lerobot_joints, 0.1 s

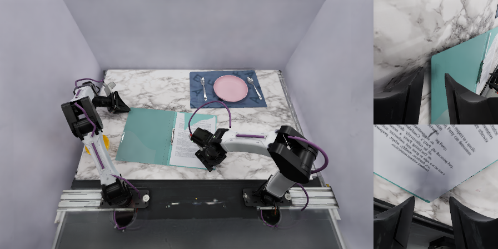R joints 55 99 54 -41 2 16, 146 -87 17, 7 4 -100, 63 -78 1, 51. L joints 24 145 115 -59 54 18, 462 367 24, 33 -73 -59, -6 -65 76, 29. Camera -108 44 852, 49 -1 -87, -1 -100 0
{"right_j1.pos": 54.9, "right_j2.pos": 99.0, "right_j3.pos": 54.4, "right_j4.pos": -41.1, "right_j5.pos": 2.3, "right_j6.pos": 15.8, "right_grip.pos": 62, "left_j1.pos": 23.7, "left_j2.pos": 145.4, "left_j3.pos": 115.2, "left_j4.pos": -58.5, "left_j5.pos": 54.1, "left_j6.pos": 17.7, "left_grip.pos": 35}

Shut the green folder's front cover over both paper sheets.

{"right_j1.pos": 54.9, "right_j2.pos": 99.0, "right_j3.pos": 54.4, "right_j4.pos": -41.1, "right_j5.pos": 2.3, "right_j6.pos": 15.9, "right_grip.pos": 63, "left_j1.pos": 23.6, "left_j2.pos": 145.3, "left_j3.pos": 115.2, "left_j4.pos": -58.6, "left_j5.pos": 53.7, "left_j6.pos": 17.7, "left_grip.pos": 36}
